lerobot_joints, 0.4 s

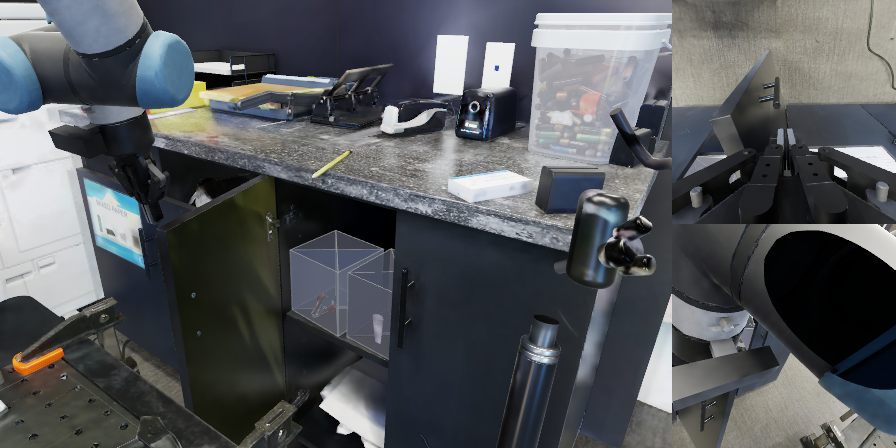R joints -157 -63 118 -154 -94 202, 473 323 -31, 18 0 -98, 0 100 0, 1. Camera 92 -319 248, 73 55 -40, 60 -80 0
{"j1.pos": -157.5, "j2.pos": -63.1, "j3.pos": 117.7, "j4.pos": -154.3, "j5.pos": -93.9, "j6.pos": 202.1, "grip.pos": 1}

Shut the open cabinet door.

{"j1.pos": -161.1, "j2.pos": -61.4, "j3.pos": 120.9, "j4.pos": -160.0, "j5.pos": -93.6, "j6.pos": 198.4, "grip.pos": 0}
